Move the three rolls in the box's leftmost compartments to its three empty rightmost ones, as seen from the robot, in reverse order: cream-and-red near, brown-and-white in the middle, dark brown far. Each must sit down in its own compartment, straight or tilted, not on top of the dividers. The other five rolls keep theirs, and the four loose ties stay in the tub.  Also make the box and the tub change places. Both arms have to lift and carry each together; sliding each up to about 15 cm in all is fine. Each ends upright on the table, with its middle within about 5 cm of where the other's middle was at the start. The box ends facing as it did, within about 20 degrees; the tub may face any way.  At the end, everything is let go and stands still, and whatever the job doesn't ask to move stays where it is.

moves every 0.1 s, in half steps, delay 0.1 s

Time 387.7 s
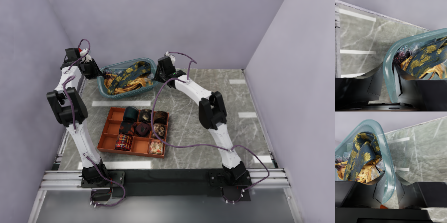C560 R484687425469557576591542505025 L399688427519569570593465509026

R497522501 L495524502
R497522501 L495524502
R497522501 L495524502
R497522501 L497526501
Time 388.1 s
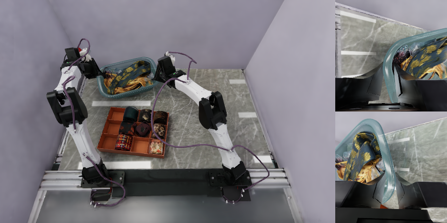C560 R484686425469557576591542505025 L399687428519568571594465508026

R497522501 L498526499
R498522499 L497528497
R498522499 L497526497494498500490
R500520500 L498526495494498500490
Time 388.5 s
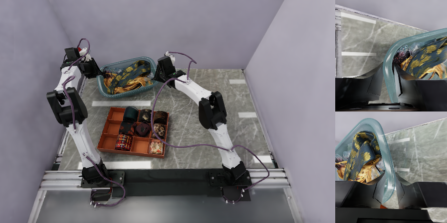C560 R484687425469557576591542506025 L399687428519567571594466507026

R500516500 L498520495
R501510498 L500512494
L499506496
L499502496
